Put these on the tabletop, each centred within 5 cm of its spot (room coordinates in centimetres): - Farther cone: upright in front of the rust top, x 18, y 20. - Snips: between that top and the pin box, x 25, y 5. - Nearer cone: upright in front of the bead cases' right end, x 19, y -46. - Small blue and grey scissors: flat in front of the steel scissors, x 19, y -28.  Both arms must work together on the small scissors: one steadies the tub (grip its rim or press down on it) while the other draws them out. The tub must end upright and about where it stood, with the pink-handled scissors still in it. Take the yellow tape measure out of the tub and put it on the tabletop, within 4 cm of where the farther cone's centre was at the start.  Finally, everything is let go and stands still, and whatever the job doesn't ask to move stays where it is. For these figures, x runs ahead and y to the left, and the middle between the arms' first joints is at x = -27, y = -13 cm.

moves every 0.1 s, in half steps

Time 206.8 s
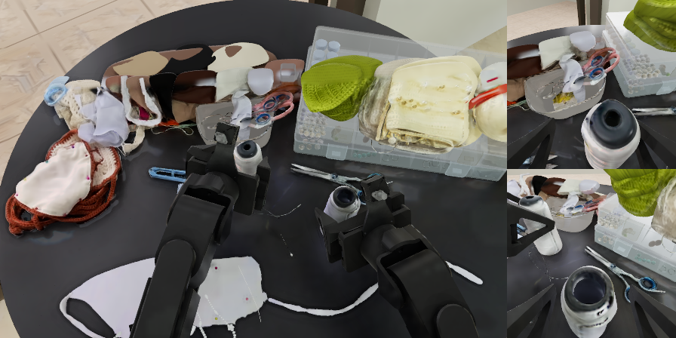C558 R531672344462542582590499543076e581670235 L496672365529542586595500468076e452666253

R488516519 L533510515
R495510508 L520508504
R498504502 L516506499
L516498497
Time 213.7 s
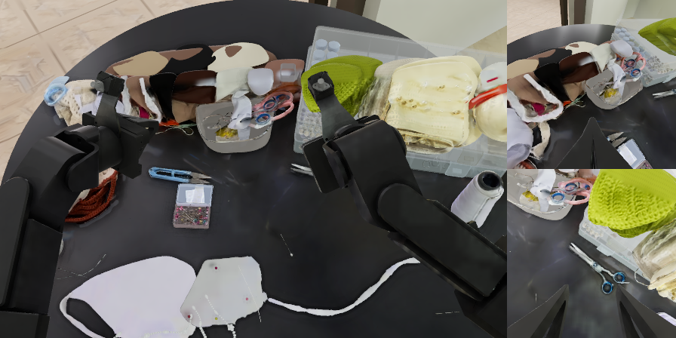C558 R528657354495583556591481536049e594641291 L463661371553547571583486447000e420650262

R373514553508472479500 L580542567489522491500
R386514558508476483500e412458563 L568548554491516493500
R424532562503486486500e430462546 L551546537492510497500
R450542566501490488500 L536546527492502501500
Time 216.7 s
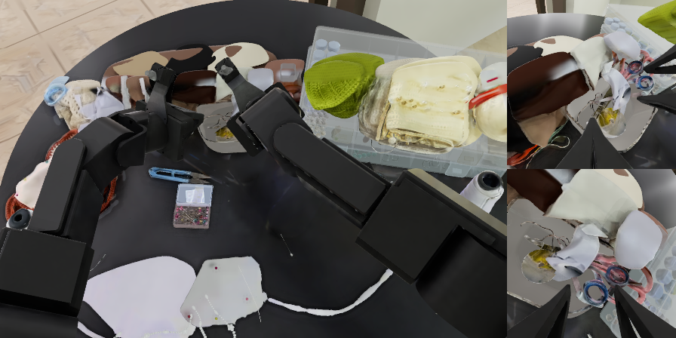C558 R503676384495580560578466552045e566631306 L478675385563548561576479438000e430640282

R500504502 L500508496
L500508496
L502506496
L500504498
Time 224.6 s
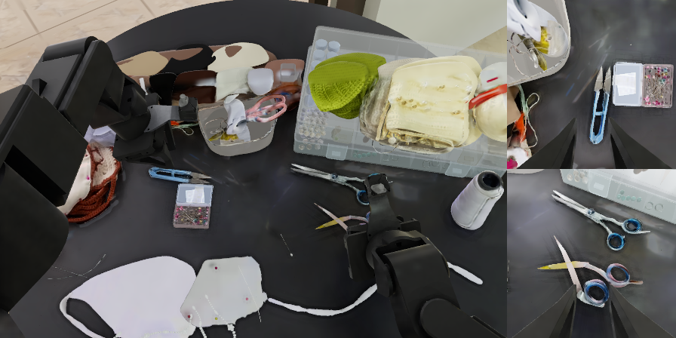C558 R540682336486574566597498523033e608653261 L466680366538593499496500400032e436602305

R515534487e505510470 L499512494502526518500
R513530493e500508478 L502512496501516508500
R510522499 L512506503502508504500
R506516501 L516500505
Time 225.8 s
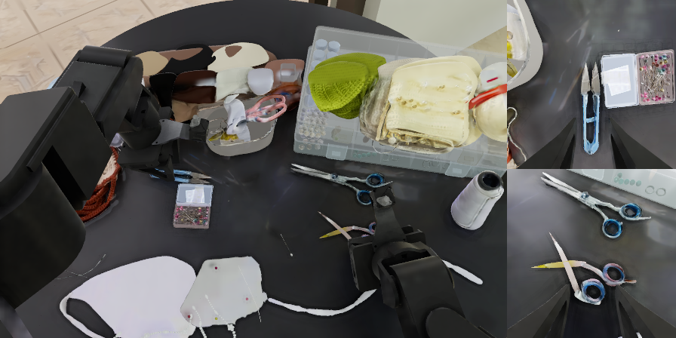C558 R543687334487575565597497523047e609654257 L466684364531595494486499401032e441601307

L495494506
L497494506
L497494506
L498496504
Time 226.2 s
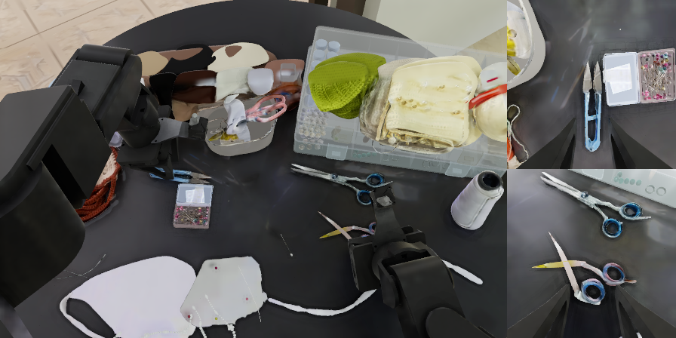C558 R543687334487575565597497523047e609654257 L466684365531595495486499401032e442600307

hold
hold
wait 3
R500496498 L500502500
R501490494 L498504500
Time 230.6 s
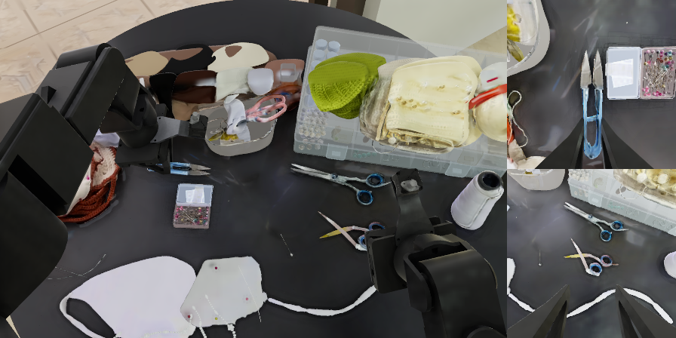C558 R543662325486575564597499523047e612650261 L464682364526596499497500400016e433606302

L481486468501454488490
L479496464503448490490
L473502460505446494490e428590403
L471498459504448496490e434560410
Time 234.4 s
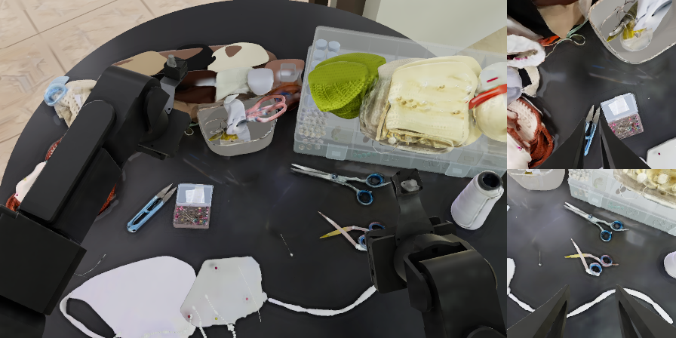C558 R543662325486575564597499523047e612650261 L468670366510598517594497466012e425629288

L586496574478454504494e620430599
L574496573479456508500
L565516558484462505500
L552530543490470503500
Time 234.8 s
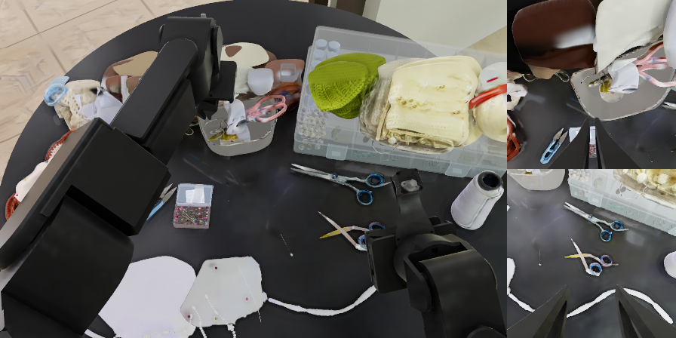C558 R543662325486575564597499523047e612650261 L482668381504599510600497494005e447615304

L526548522496482502500
L511558507502490500500
L510554499504496498500
L515554491502500498500e510516495
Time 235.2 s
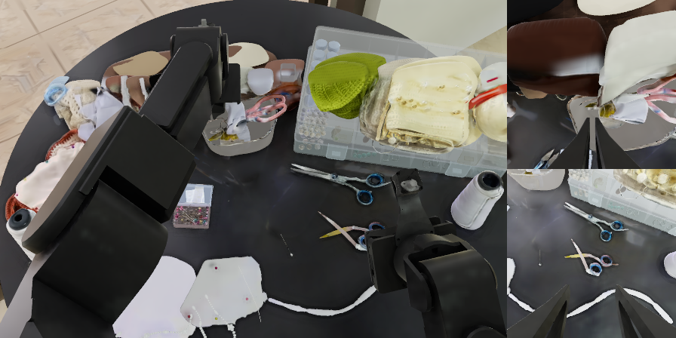C558 R543662325486575564597499523047e612650261 L482674385502599514600498502005e455613306

L523546488502500498500
L525538486502502500500
L535530487
L541522488
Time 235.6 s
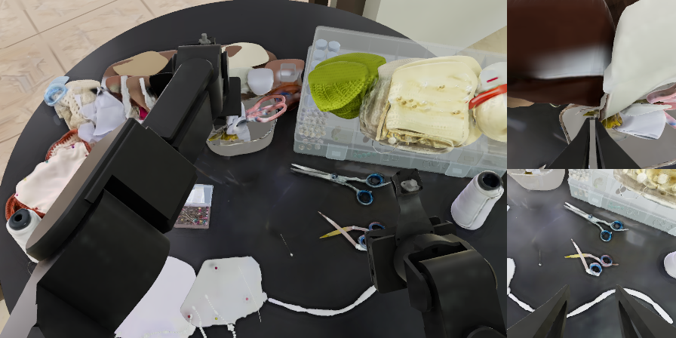C558 R543662325486575564597499523047e612650261 L483681384503599517600497503005e455615305

L547510490500504498509
L545506490500504498509
L537508491500504500523
L535508491500504500519
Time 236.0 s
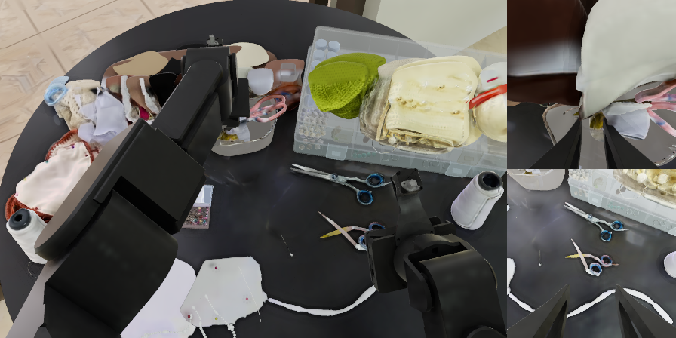C558 R543662325486575564597499523047e612650261 L486681384503598517600496503026e457615305

L533508491498504500524
L527508492498504500516e514498501
L523508492498504500509
L521506492
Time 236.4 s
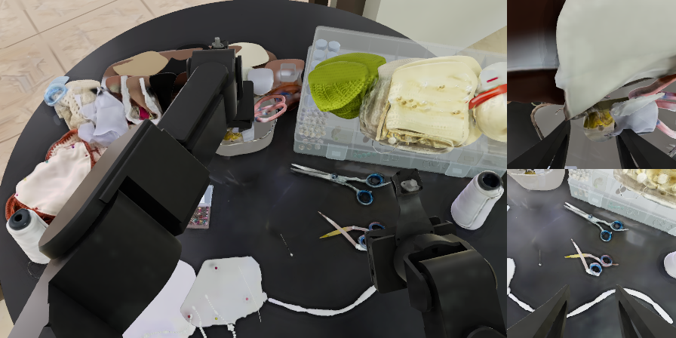C558 R543662325486575564597499523047e612650261 L488682383503599517600496502045e459615305

L518504496
L518502498
L510502497
hold
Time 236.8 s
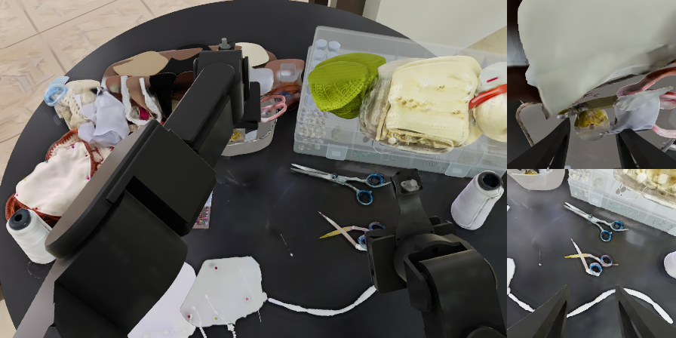C558 R543662325486575564597499523047e612650261 L490682383504599516600496501045e460615305

hold
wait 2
L500502500
L500504500
L500508498502500500500
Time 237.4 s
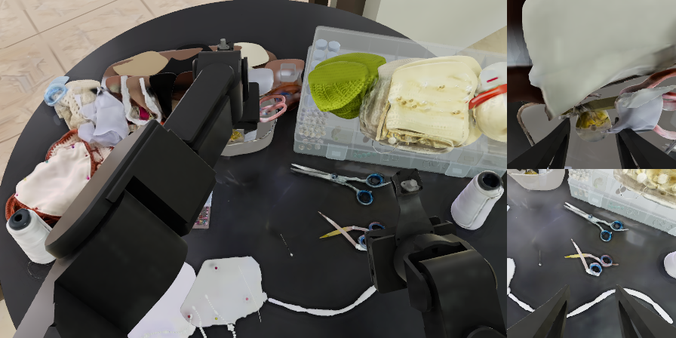C558 R543662325486575564597499523047e612650261 L490682383503599517600496502045e460615305

L504512498504500498500
L504516498
L500520496502500500500
L499516494
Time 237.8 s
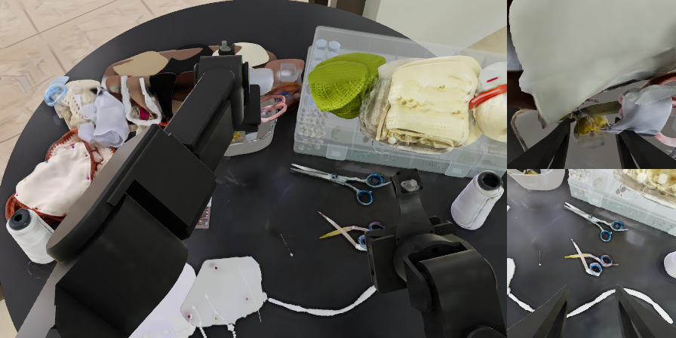C558 R543662325486575564597499523047e612650261 L490684384504598520600496501045e460617305

L499516488
L499512488496500500500
L501504492
hold
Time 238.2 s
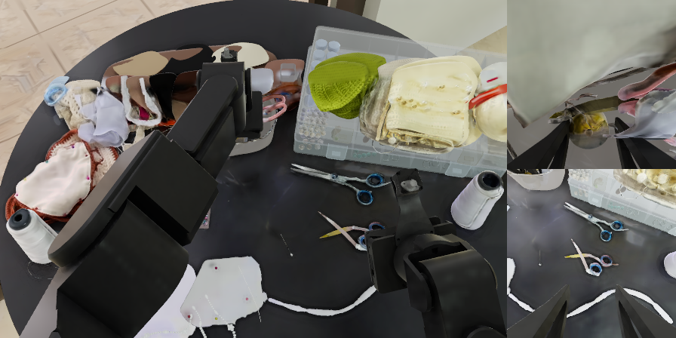C558 R543662325486575564597499523047e612650261 L491685382504598518600496501045e460618304

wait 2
L498502500
hold
L498504498
L498504498
hold
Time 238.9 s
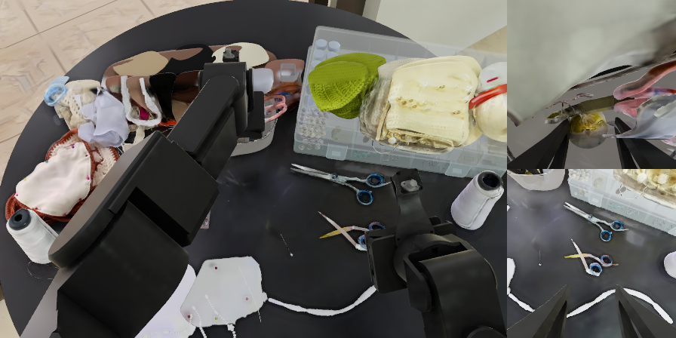C558 R543662325486575564597499523047e612650261 L492685382504598518600495501045e460618304

hold
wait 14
L500498500500500500486
L498500500500500500486
L500498502500502500493
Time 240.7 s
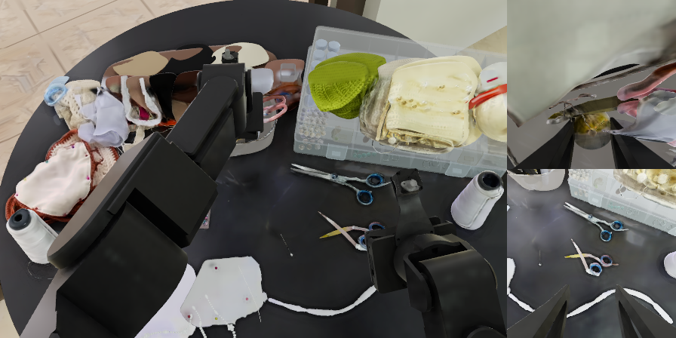C558 R543662325486575564597499523047e612650261 L491686382504598518600495501035e460618304

hold
hold
L500496502
L502494502
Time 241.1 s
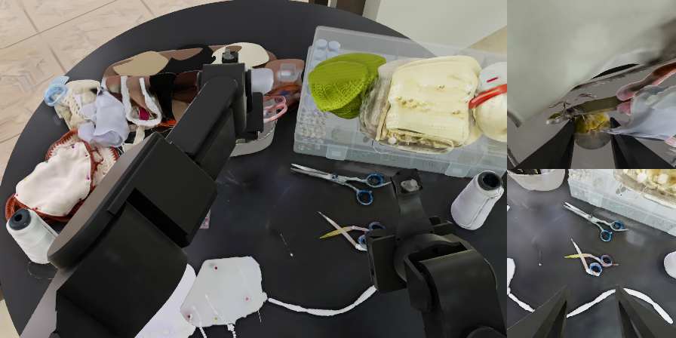C558 R543662325486575564597499523047e612650261 L491686382504598518600495501035e459618304

L502490502
L500480500
L500472502
L501454506
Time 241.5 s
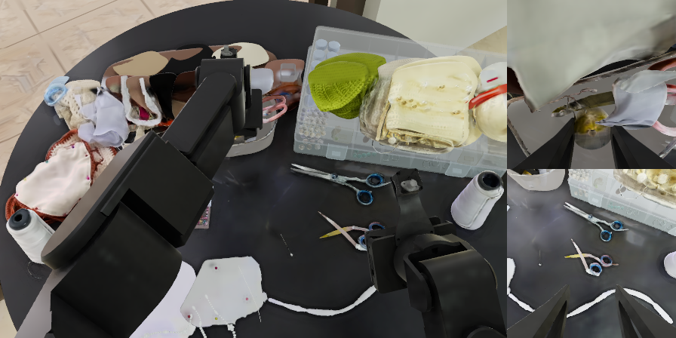C558 R543662325486575564597499523047e612650261 L491683381504599516600496501035e458618304

L503442506
L505430508
L505420508506502501500
L512428495508502501500
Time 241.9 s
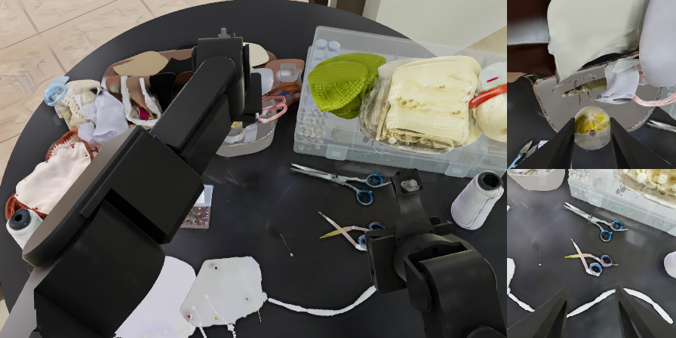C558 R543662325486575564597499523047e612650261 L490672380503599515600496502035e453617304

L520442480506504499500
L532468453504506498500e463508491
L536494433e463516487
L537518425502508500500
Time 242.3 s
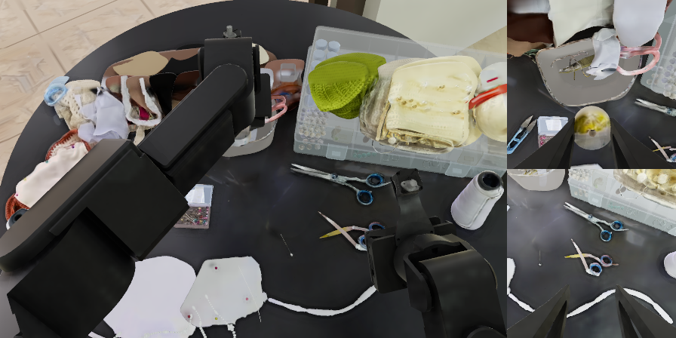C558 R543662325486575564597499523047e612650261 L494666371503598518600496503035e447619302

L540528429502508498500
L533546445500506498500
L526558460e497522488
L512564475e501514492
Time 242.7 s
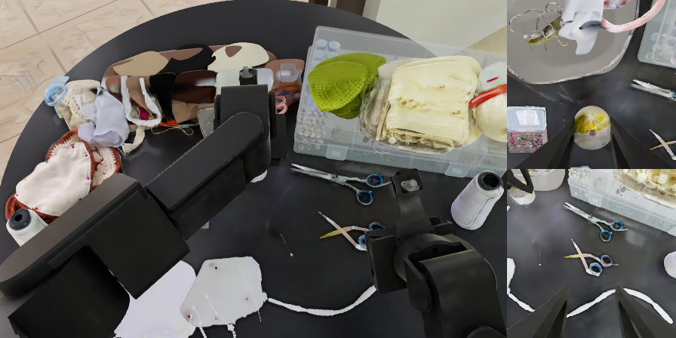C558 R543662325486575564597499523047e612650261 L500676361505598518600495501035e446626298

L501562484
L501550490
L503544488
L508522495
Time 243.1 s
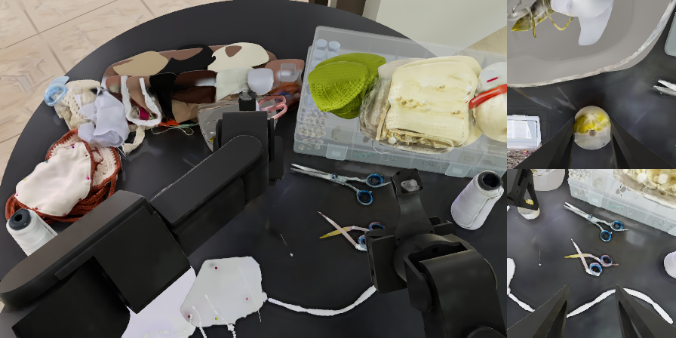C558 R543662325486575564597499523047e612650261 L498685360502598518600498501035e446629297

L508510497
L510504497e501490506
L510502497e501490506
L506496501502502502524
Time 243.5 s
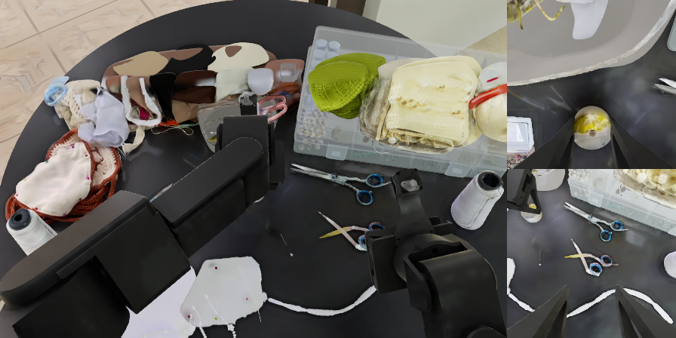C558 R543662325486575564597499523047e612650261 L499687359504598517600496501039e446628297

L510494501502500500524
L510496501500502498514
L506496503
L504496500
L502496502
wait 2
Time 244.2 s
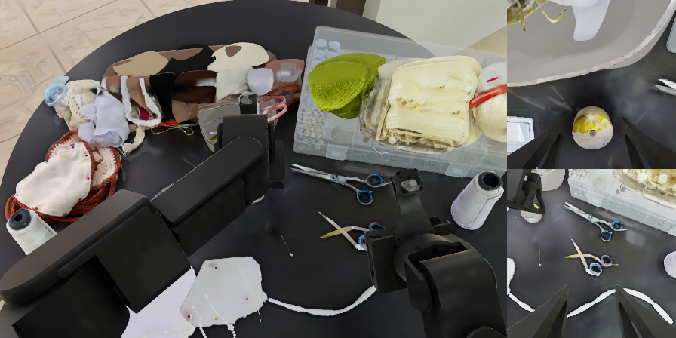C558 R543662325486575564597499523047e612650261 L499686359504598517600496501057e446628297

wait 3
L500494500
L502488500
L498470498504502500500
L494456495508504501500
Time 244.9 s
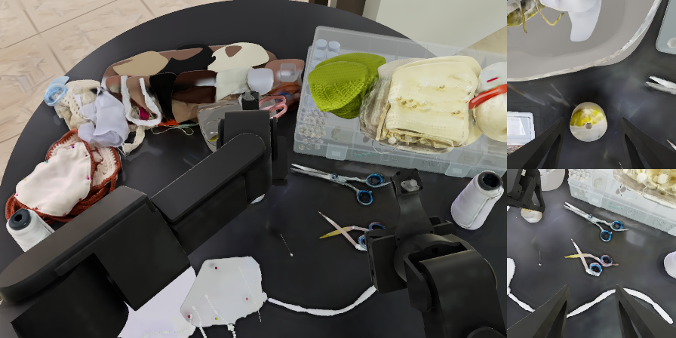C558 R543662325486575564597499523047e612650261 L500683359505598518600495500057e445627297

L481438490516510501500
L459428490522510502500e424466495
L449420483530514501500e405464488
L448414477536520503500
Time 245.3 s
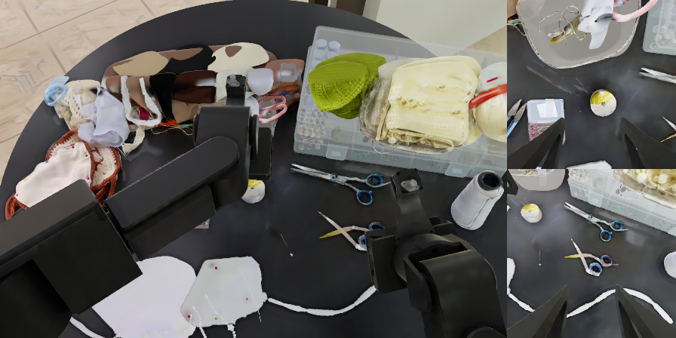C558 R543662325486575564597499523047e612650261 L492669357506594533600497493057e432622296

L458428472532520501500
L466442471524516500500
L478460480516510501500
L485474487512508501500
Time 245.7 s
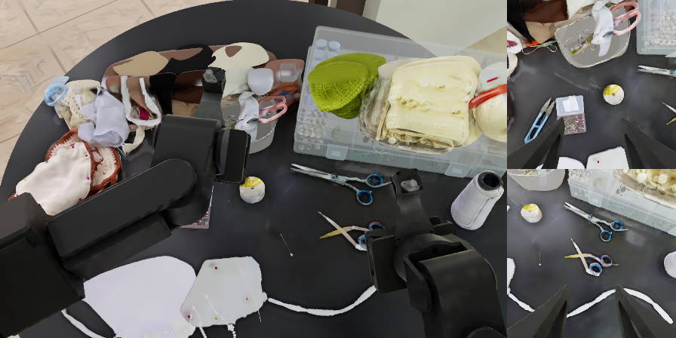C558 R543662325486575564597499523047e612650261 L486658353509588547599498484057e420619292

L493488493508504501500
L490496495
L492502499e492492499
L492502499e494492499
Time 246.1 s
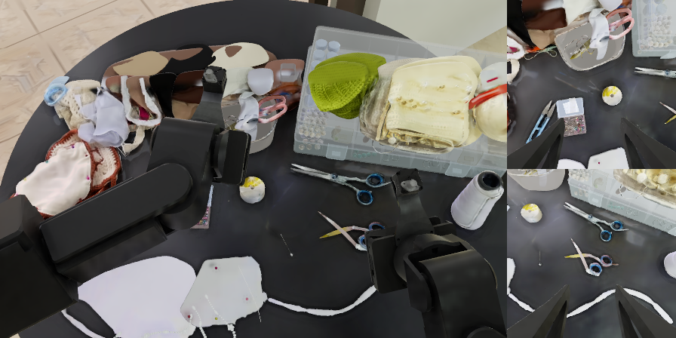C558 R543662325486575564597499523047e612650261 L487657353510587549598499482057e419619291

L490502497
L490500499
L492502499
hold
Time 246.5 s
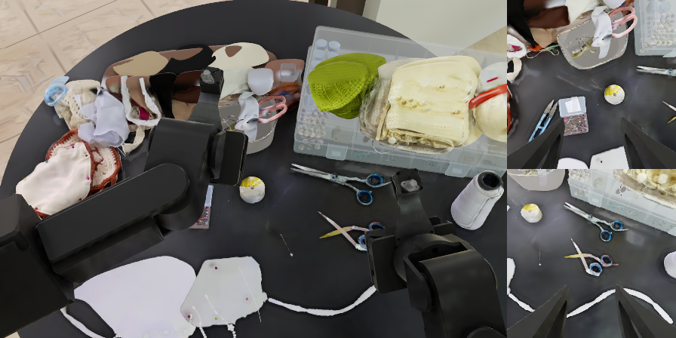C558 R543662325486575564597499523047e612650261 L485657353509587549598499482057e418618291

hold
hold
hold
hold
